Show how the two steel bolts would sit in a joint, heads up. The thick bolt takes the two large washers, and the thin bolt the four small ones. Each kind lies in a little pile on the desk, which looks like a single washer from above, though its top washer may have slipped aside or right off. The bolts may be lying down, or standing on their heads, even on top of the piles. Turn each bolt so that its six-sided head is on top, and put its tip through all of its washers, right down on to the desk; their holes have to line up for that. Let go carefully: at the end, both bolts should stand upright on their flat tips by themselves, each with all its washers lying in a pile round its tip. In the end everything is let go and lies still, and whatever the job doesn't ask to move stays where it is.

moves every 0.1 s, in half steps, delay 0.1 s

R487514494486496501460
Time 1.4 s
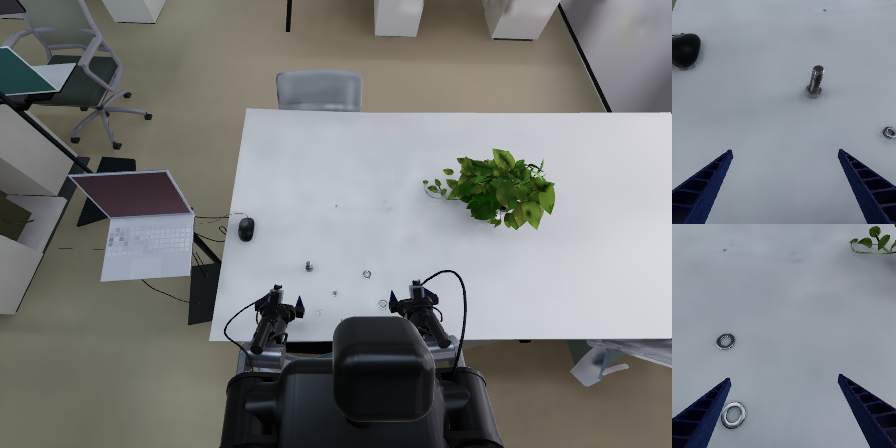C564 R572784329487557581598497518104e587742211 L462787325511560580599502485103e452742204

R477526488471490501460
R456540484450482490461e552528614
R444558477432476482480e544532670
R435562479432470477492
R439562481436472475500
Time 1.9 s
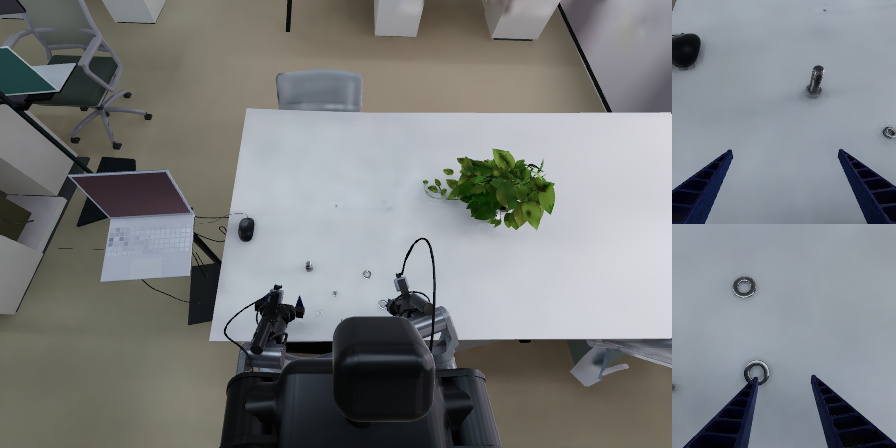C564 R562796323484587546595500532052e593747233 L462787325511560580599502485103e452742204

R457552486457482483500
R476536497478490489500e509486569
R494522494490496494500e523486535
R501506503
hold
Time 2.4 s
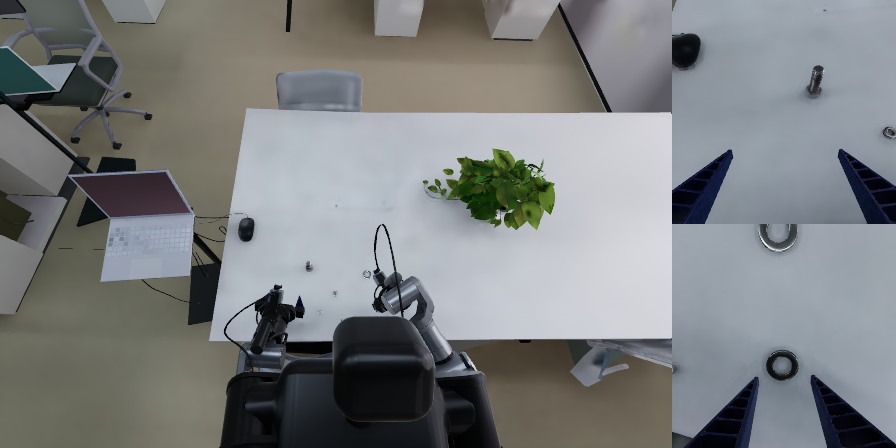C564 R555806320492598519591500543051e591747256 L462787325511560580599502485103e452742204

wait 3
R499508502
R497516501
R498518499
R497516498e522492511
R499514497e526490511
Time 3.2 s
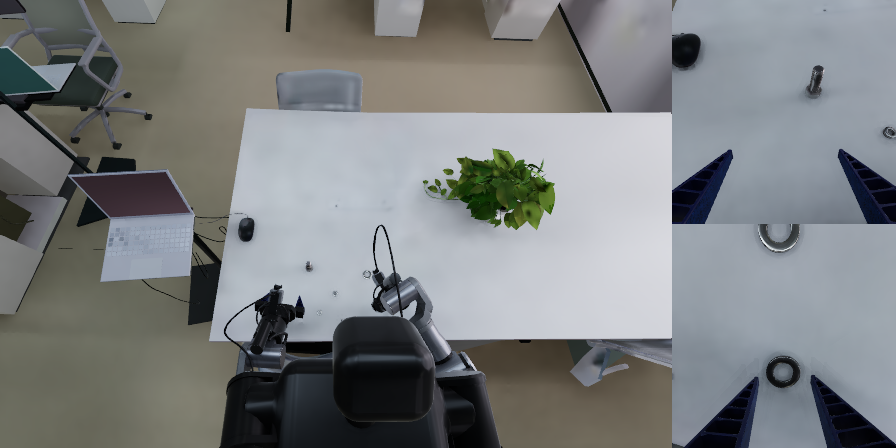C564 R554809321491598519591500542051e591747256 L462787325511560580599502485103e452742204

R502512501
R498510499
R501506498
R501506498e513494506
R501506498e515492507
